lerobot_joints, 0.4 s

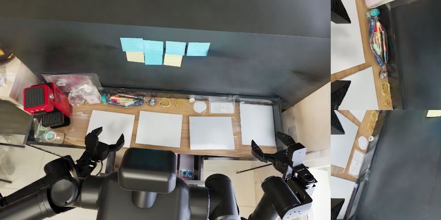R joints 25 -21 -75 -154 1 74 94, 274 -449 296, 76 29 -58, 37 -93 3, 108. L joints 86 60 32 -160 53 12 35, 282 209 141, 78 -19 -60, -24 -97 0, 101. Camera 19 -48 1214, 34 1 -94, 8 -100 2
{"right_j1.pos": 24.5, "right_j2.pos": -21.3, "right_j3.pos": -74.7, "right_j4.pos": -154.4, "right_j5.pos": 1.0, "right_j6.pos": 74.1, "right_j7.pos": 94.5, "right_grip.pos": 100, "left_j1.pos": 86.5, "left_j2.pos": 60.0, "left_j3.pos": 31.7, "left_j4.pos": -160.3, "left_j5.pos": 52.8, "left_j6.pos": 12.1, "left_j7.pos": 35.5, "left_grip.pos": 94}

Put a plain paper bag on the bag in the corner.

{"right_j1.pos": 24.5, "right_j2.pos": -21.3, "right_j3.pos": -74.7, "right_j4.pos": -154.4, "right_j5.pos": 1.0, "right_j6.pos": 74.1, "right_j7.pos": 94.5, "right_grip.pos": 100, "left_j1.pos": 79.0, "left_j2.pos": 77.1, "left_j3.pos": 36.2, "left_j4.pos": -154.7, "left_j5.pos": 64.4, "left_j6.pos": 16.2, "left_j7.pos": 34.6, "left_grip.pos": 74}
